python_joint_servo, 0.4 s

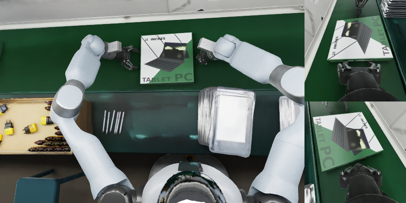R joints -144 -69 79 68 76 -21 -23, 635 -44 26, 25 36 -90, 94 -32 14, 0. L joints 150 54 -78 -45 -59 -16 57, 634 258 24, 12 -52 -85, -99 -2 -13, 83. Camera 135 5 1192, 23 15 -96, 3 -99 -14
right.servo_j([-2.506, -1.198, 1.384, 1.186, 1.332, -0.371, -0.406])
right.gripper.move(0.000)
left.servo_j([2.611, 0.947, -1.365, -0.777, -1.037, -0.283, 0.996])
left.gripper.move(0.083)

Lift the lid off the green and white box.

right.servo_j([-2.496, -1.224, 1.363, 1.183, 1.366, -0.368, -0.392])
left.servo_j([2.611, 0.935, -1.365, -0.788, -1.035, -0.294, 0.984])
left.gripper.move(0.082)
